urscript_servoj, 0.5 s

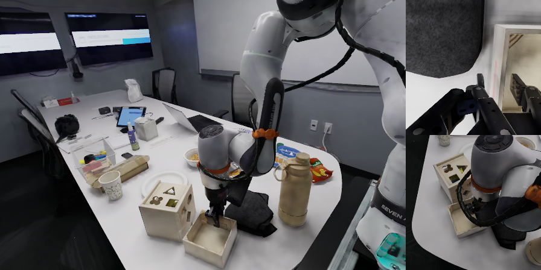R joints -15 40 28 -135 -68 161 51, 405 183 41, 0 0 -100, -37 93 0, 37. Camera 32 516 603, 71 -57 -42, -66 -75 -10
servoj([-0.2701, 0.6998, 0.4946, -2.3583, -1.1953, 2.8081, 0.8949])
rq_move(146)

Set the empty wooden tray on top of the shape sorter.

rq_move(254)
